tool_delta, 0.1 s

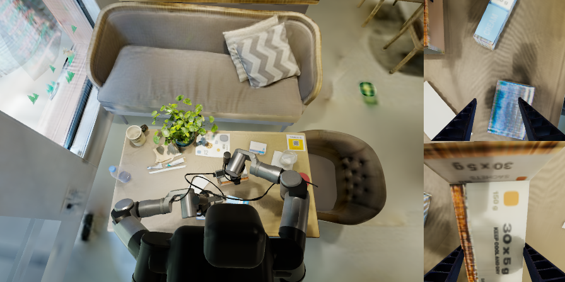R 129 1290 316, -4 100 -1, -19 0 98, 75. L 1 1262 148, 40 91 8, 20 0 -98, 59. Camera 1355, 0 92 38, 100 0 0

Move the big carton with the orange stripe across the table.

R501500508500500498495 L500500500500500500501
